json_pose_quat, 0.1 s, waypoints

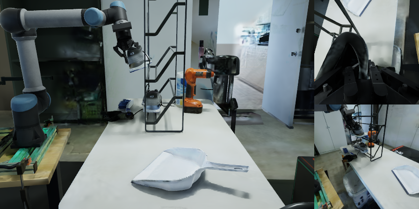R 516 -28 320, 16 -43 -89, -98 2 -18, 11. Camera 462 -1319 447, 14 95 -27, 99 -15 0
{"arm": {"position": [0.516, -0.028, 0.320], "rotation": [0.094, 0.665, -0.708, 0.218], "gripper": 0.011}}

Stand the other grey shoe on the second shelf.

{"arm": {"position": [0.543, -0.033, 0.315], "rotation": [0.093, 0.667, -0.706, 0.217], "gripper": 0.000}}
